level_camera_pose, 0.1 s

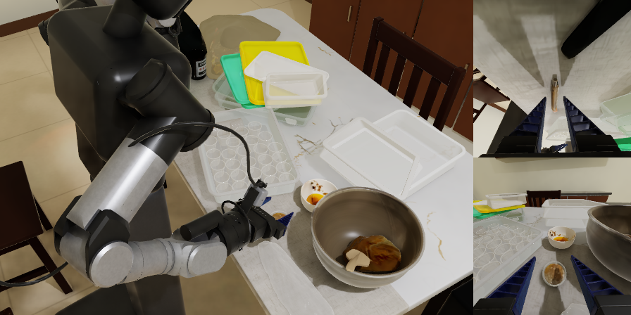R 104 899 744, 67 24 70, 72 0 -69, 72. L -211 952 1272, 14 94 -31, 91 0 42, 37. Camera 978, 0 70 72, 100 1 0
R526725436567524570572500431072 L447738568514594469591500542037

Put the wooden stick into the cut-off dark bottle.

R526725436567525570572500431073 L447741568514594469591500542031
